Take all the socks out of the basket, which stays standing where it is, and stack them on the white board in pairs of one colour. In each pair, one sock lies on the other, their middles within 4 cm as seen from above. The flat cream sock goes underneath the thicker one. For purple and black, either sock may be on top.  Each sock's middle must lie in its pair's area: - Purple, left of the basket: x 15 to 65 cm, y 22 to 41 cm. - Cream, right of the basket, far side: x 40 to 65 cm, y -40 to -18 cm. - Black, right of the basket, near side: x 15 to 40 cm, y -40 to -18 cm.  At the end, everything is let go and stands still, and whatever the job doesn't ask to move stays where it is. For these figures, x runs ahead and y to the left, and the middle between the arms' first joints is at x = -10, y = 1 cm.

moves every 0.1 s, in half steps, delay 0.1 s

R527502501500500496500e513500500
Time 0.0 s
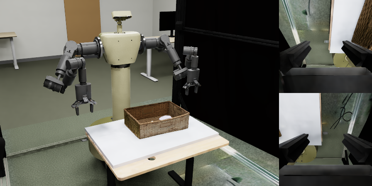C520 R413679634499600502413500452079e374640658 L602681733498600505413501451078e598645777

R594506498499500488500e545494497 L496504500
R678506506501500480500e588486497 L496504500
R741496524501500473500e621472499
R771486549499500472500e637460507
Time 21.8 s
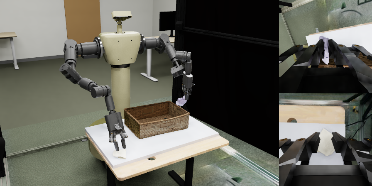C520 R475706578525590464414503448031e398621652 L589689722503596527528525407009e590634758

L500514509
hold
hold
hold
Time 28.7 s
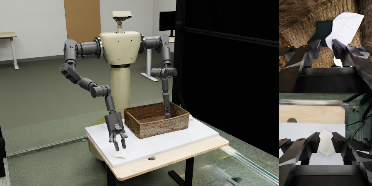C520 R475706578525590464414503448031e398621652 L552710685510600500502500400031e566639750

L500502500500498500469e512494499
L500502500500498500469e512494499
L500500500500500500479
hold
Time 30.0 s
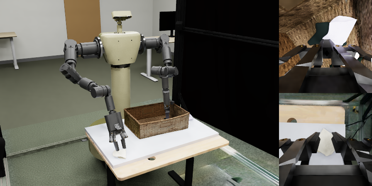C520 R475706578525590464414503448031e398621652 L552706686510599500503500400000e568637749

hold
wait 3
L500500500500500500533
L500500500500500500533
L500500500500500500528
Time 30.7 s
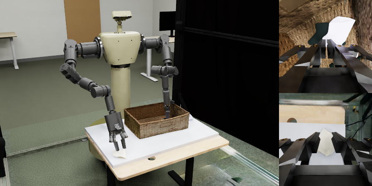C520 R475706578525590464414503448031e398621652 L552706685510599500503500400013e568637749

L500500500500500500510
hold
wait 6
L498508508
L496516516500502500500
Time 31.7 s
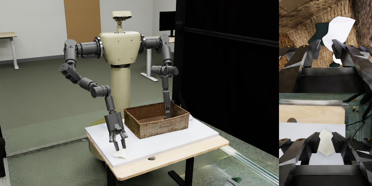C520 R475706578525590464414503449031e398621652 L552706685510600500503500400031e568637749

L497518519
L500518509
L501520503
L502518501
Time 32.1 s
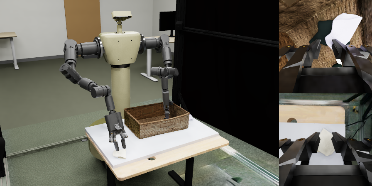C520 R475706578525590464414503449031e398621652 L551709688510600500502500400031e568640751

L502516501
L503514499
L501510498
L500504500500502500469
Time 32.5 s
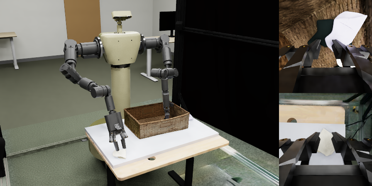C520 R475706578525590464414503449031e398621652 L552712687510600500502499400031e568641752

L501502503500502500469
L501502503500500500478
L499502502502500501483
L499502502502500501484
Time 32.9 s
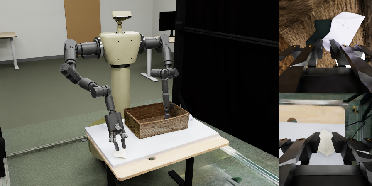C520 R475706578525590464414503449031e398621652 L552712687510600499502499400017e568641752

L499502502500502500484
L499490502
L499476502
L499472502
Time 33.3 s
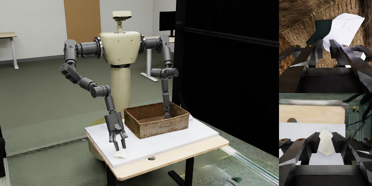C520 R475706578525590464414503449031e398621652 L552711688510600500501500400014e568641751

L500472500500500500486
L500482500500500500491
L500494500500500500492
L500498500500500500492
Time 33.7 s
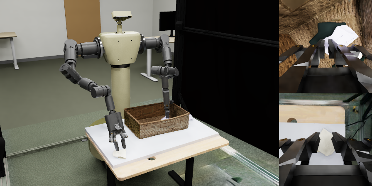C520 R475706578525590464414503449031e398621652 L552707688510599500501500400008e569640751

hold
hold
hold
hold
L498444483495510504492e507478488
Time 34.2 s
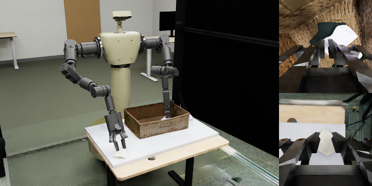C520 R475706578525590464414503449031e398621652 L552707688510599500501500400008e569638750

L490316454484534512492e518432462
L489224449473554513492e524394447
L490268472476546507492e519408460
L498396492487520502492e508456484
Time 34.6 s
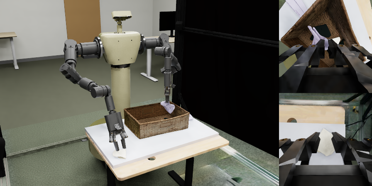C520 R475706578525590464414503449031e398621652 L550668681501599486475487404008e572627744

L500480500
hold
hold
hold
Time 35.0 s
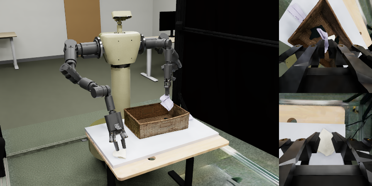C520 R475706578525590464414503449031e398621652 L550660680499598482470483406008e573622742

hold
L554474506497494496492e522492505
L669416527489474487492e573476521
L747370555481460481492e607460537
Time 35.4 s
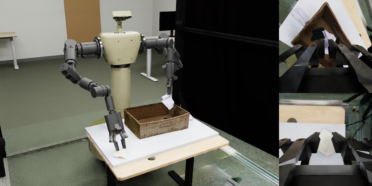C520 R475706578525590464414503449031e398621652 L565653683505598480477481404008e578620744

L703388561482466483492e589464536
L591448533490482493492e540484519
L517490507
hold
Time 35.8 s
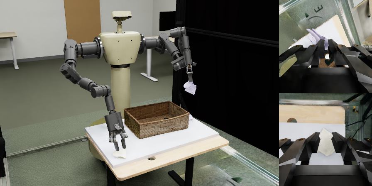C520 R475706578525590464414503449031e398621652 L591639691516595473491475404008e591615749

hold
hold
hold
hold
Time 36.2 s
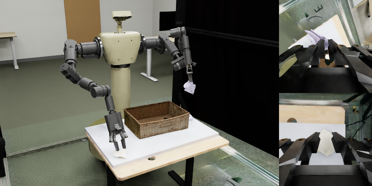C520 R475706578525590464414503449031e398621652 L591639691516595473491475404008e591615748

hold
hold
hold
hold
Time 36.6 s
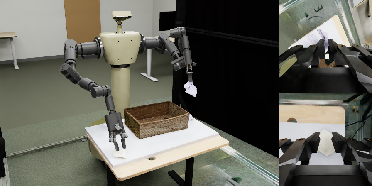C520 R475706578525590464414503449031e398621652 L591639691516595473491475404008e590615748

hold
hold
hold
L509548500504488505492e506526514
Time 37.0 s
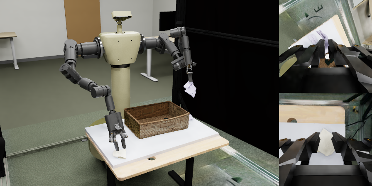C520 R475706578525590464414503449031e398621652 L591639691516595473491475404008e591617750

L527660510513458514492e518582548
L538746534519438515492e521620579
L530712546518450509492e513600573
L514598528510480503492e504544536
